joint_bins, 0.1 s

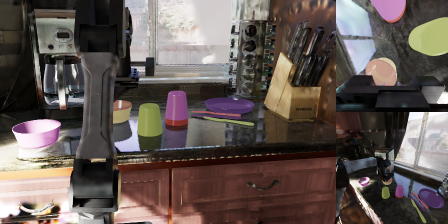R joints -5 118 115 -73 0 90, 453 4 85, 24 -2 -97, -97 8 -24, 32. Camera -456 -73 298, 96 -11 -27, -12 -99 0

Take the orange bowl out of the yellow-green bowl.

128 128 128 128 128 128 103
